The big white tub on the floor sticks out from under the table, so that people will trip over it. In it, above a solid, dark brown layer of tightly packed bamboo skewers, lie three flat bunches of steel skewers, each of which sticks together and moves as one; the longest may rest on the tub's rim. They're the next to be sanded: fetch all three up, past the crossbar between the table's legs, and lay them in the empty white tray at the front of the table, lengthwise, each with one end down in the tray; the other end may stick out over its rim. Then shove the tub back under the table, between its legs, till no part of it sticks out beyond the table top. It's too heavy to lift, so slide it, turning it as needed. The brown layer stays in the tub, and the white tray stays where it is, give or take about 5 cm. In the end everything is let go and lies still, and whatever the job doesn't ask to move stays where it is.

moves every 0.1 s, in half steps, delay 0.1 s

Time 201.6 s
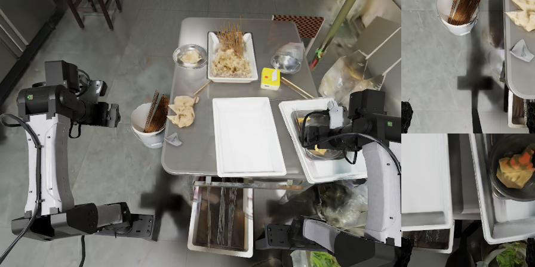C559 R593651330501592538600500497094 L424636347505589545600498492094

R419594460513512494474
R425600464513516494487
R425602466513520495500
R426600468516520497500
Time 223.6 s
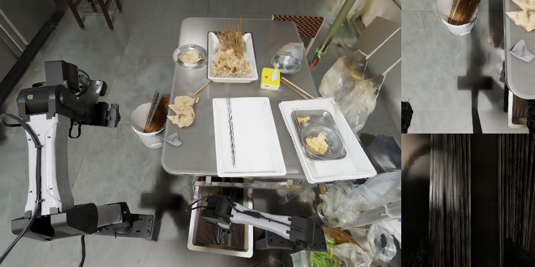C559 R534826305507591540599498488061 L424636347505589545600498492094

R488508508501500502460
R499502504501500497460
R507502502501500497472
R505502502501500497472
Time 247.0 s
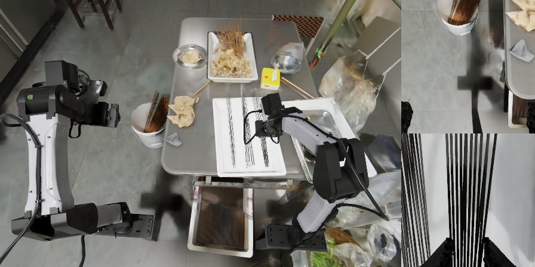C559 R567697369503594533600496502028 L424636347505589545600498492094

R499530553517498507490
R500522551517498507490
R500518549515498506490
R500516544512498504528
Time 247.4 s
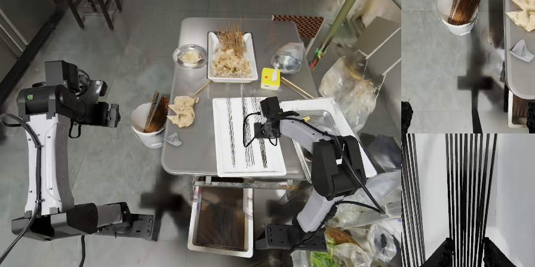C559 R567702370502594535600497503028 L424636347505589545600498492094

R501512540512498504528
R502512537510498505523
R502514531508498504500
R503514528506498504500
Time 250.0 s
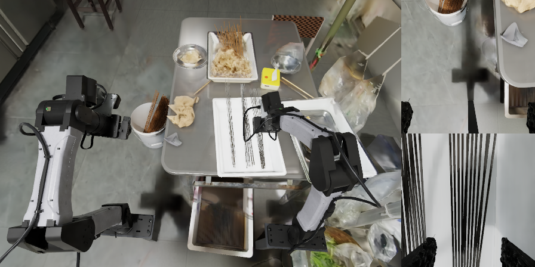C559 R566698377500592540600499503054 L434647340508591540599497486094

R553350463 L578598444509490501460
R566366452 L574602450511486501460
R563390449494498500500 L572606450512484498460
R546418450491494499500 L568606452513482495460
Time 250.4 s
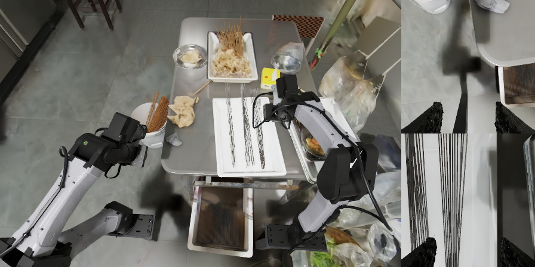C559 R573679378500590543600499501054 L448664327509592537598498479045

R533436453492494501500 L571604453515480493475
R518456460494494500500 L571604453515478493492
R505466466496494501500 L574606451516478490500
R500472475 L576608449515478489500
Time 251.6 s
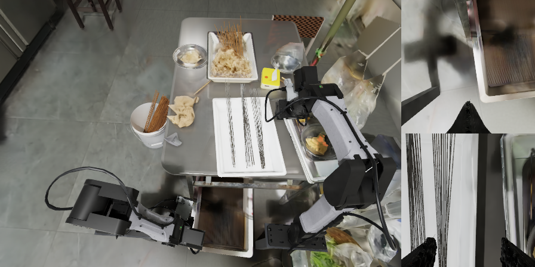C559 R580666371499592540600499504054 L482727285509590542596503473000

R499504503 L603606417509492465500
R501504502 L594610417508494468500
L580614420510496473500
L572618425511498475500
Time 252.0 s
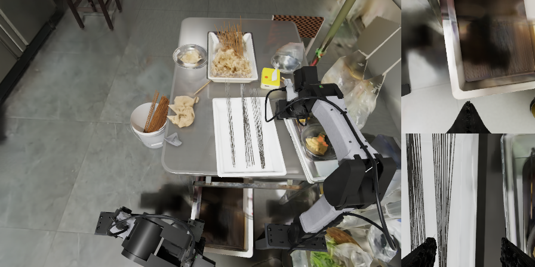C559 R580667371499592539600499504054 L494745271517589543596495473000

L567620429512498479500
L560622433513500481500
L553624440513500483500
L548628450516500484500
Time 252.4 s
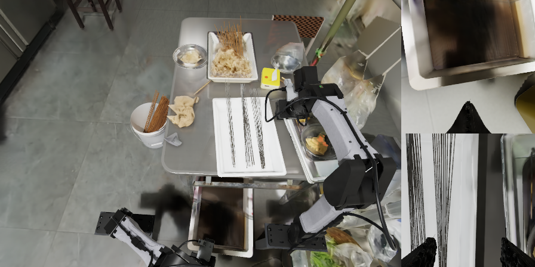C559 R580667371499592539600499504054 L508770254527586542594484471000

L543632458516500486500
L532622481518500490500
L520612502521498495500
L504590530523498500500
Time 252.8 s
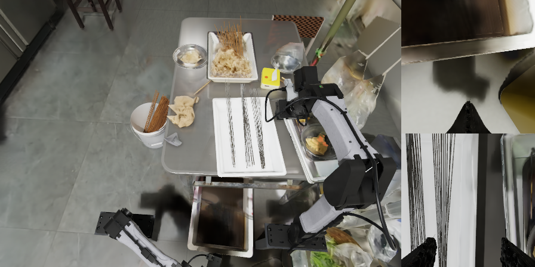C559 R580667371499592539600499504054 L519792242537584541592474471000

L497576547522498503500
L487556561523498507500
L486546564522498507500
L485528560522500507500
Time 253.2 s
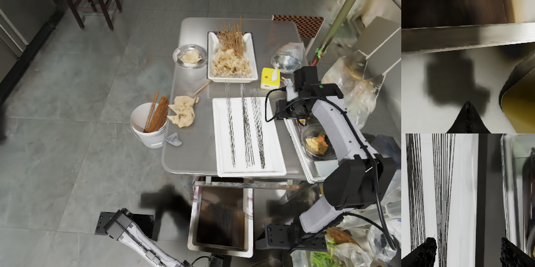C559 R580667371499592539600499504054 L523804242539582542591471472000

L481516551522500507500
L479508539520502508500
L480508534520502508500
L474508536520502508500
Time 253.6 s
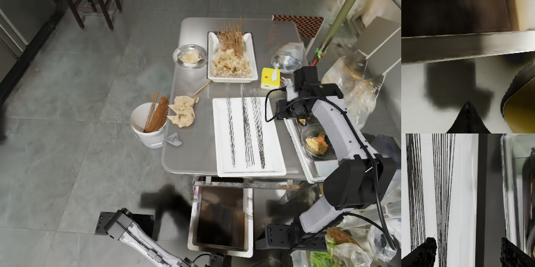C559 R580667371499592539600499504054 L524806244538582543592471473000

L473508539520502508500
L470508536518502509500
L477506527513502508500
L487502517508502506500
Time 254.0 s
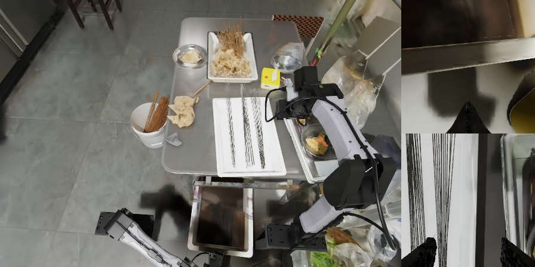C559 R580666371499592540600499504054 L522807247537580547592474470000

L494500508
hold
hold
hold
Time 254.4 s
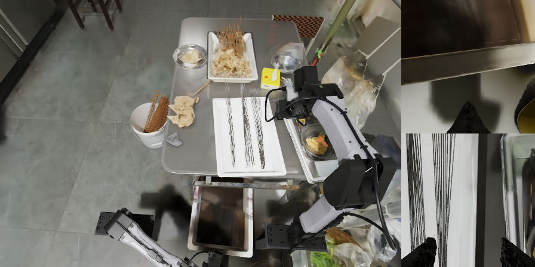C559 R580666371499592540600499504054 L521807248537579549592477469000

L502524506
L503548509
L505570513
L506574517
L511550532
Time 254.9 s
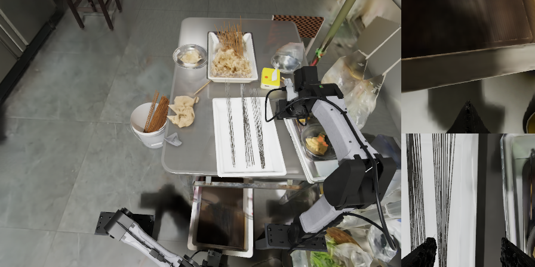C559 R580666371499592540600499504054 L521813250536579549592477469000

L521526544
L517504549504498499500
L511494551511496496500
L500490580520490497500
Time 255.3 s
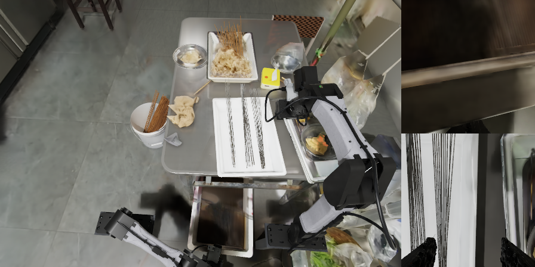C559 R580667371499592540600499504054 L520820255534580549593480469000

L498486606527486499500
L505484625529482499500
L510480642531478498500
L512476661533476497500
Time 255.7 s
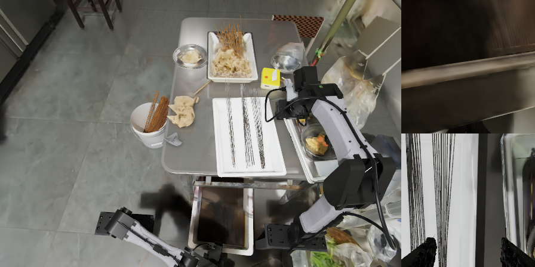C559 R580667371499592540600499504054 L522821259533581549593479470000

L512474671533476497500
L518470676535476497500
L525466673534478495500
L526464671533478493500
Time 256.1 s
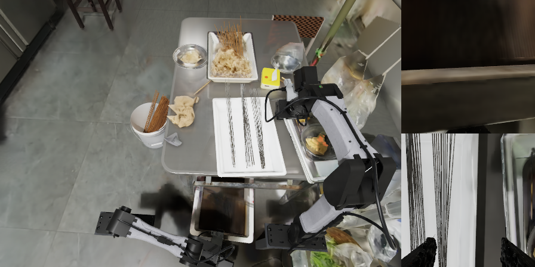C559 R580667371499592539600499504054 L525821275527580554596482479000

L533460666532478489500
L539456664531478485500
L545452664532478481500
L552448666532476476500
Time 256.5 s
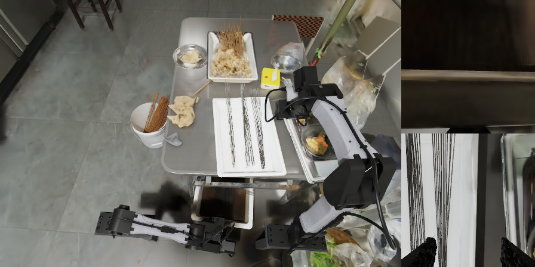C559 R580667371499592539600499504054 L525821293520578559598486484000

L558444670531474473500
L567438672531474468500
L573432676530474464500
L575428682531474462500
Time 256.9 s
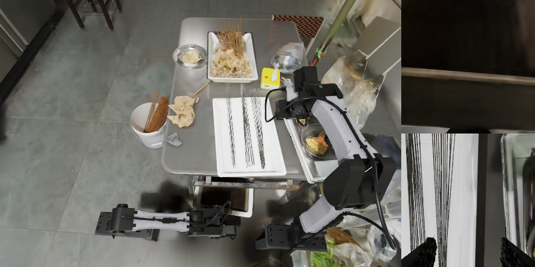C559 R580667371499592539600499504054 L525821309516577562599488489000

L580422684532476457500
L580416680533476455500
L581412677534478452500
L583408662534480450500
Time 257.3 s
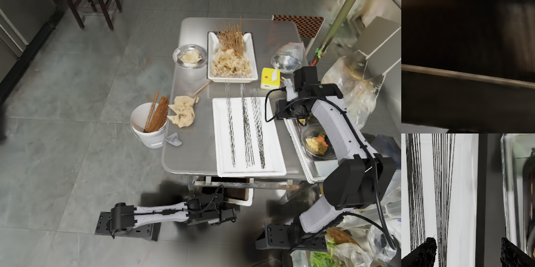C559 R580667371499592539600499504054 L526822324515576563599487492000

L587404650534482450500
L590402622532484451500
L594402601530484452500
L591414549524490454500
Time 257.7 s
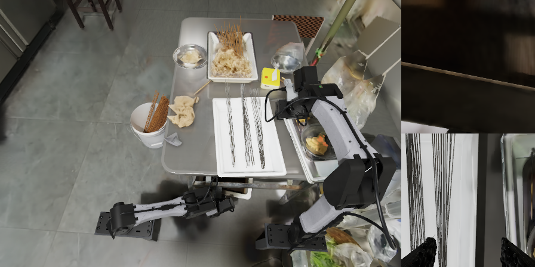C559 R580667371499592539600499504054 L525822335514574566599486494000

L589428506517494456500
L583442470511498458500
L577454436505504465500
L582456443502506468500
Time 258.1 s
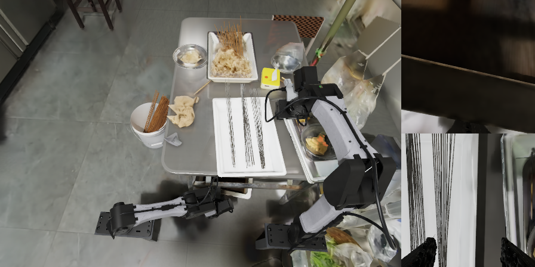C559 R580667371499592539600499504054 L523822333516572568598483495000

L589450470502502468500
L592442503503498465500
L587442513504496467500
L587442513504496467500
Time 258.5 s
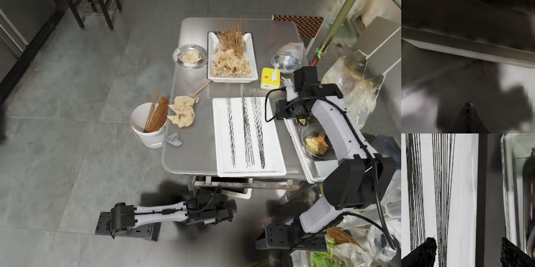C559 R580667371499592539600499504055 L524824326518573566598483491000

L587442513504496467500
L580446513505498471500
L560460509503498478500
L529480505502500487500
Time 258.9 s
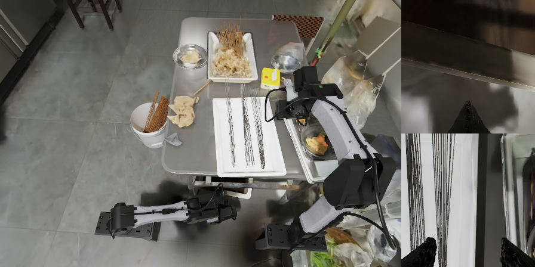C559 R580667371499592539600499504055 L532818328524570567596473493000

hold
L493508498
L490510495
L488510496
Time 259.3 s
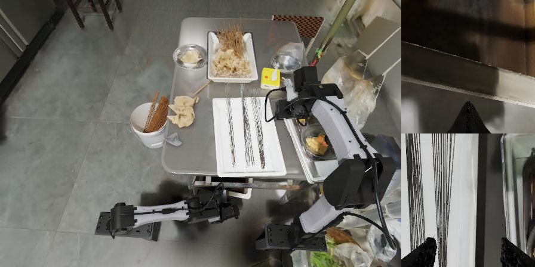C559 R580667371499592539600499504055 L536815328528568568595468493000

L489510498
L489510498
L489510498
L490510495
L490510495
L490510497
L493506517498496488500
L495504535499494471500
L495492548504488469500
L487486555509484476500
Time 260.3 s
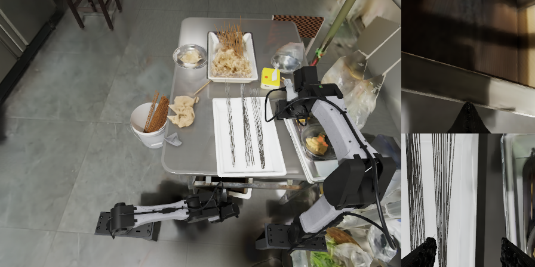C559 R580667371499592539600499504055 L537815330532565569592462494000

L492470575512480479500
L503454596514476478500
L515448613513472483500
L527438628513470487500
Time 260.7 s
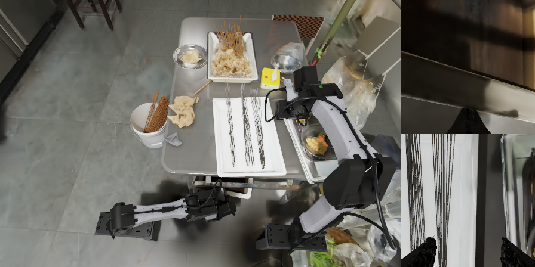C559 R580667371499592539600499504055 L535816331533566568591459495000

L537432640510472486500
L544422648511474482500
L542420636516474478500
L541418619519476476500
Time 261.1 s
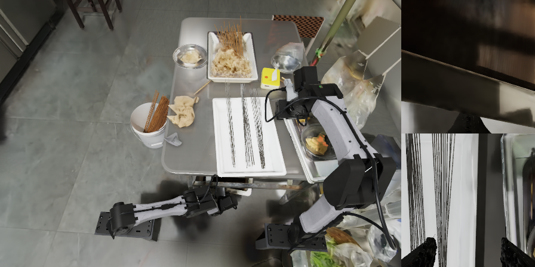C559 R580667371499592539600499504055 L535819337529572563593463501000

L526434559521482482500
L514454504517490488500
L503470459514494491500
L501486417505500496500
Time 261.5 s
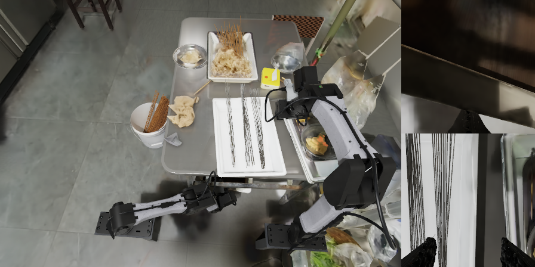C559 R580667371499592539600499504055 L534818341527571565593462504000

L523482431502504493500
L536472464503502490500
L544460506506496485500
L541460520506494487500
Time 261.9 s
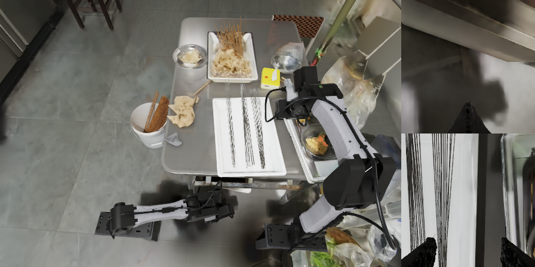C559 R580667371499592539600499504055 L529821328526572564594466500000

L538460519504494488500
L538462519505496490500
L535466516503496490500
L523478511502498495500
